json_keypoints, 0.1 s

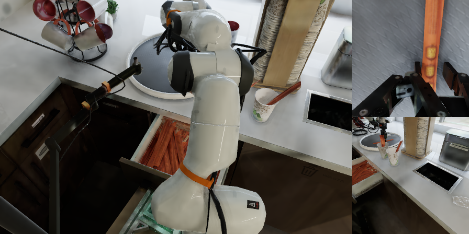R 637 385 36, -10 0 -100, 11 99 -1, 37. Camera -232 -59 855, 54 32 -78, 49 -87 -1
{"arm": {"points": [648.7, 384.2, 155.2, 634.0, 356.3, 36.0, 640.4, 413.1, 35.6]}}

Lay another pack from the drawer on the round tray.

{"arm": {"points": [650.2, 382.8, 154.4, 635.4, 354.9, 35.1, 642.2, 412.0, 34.7]}}
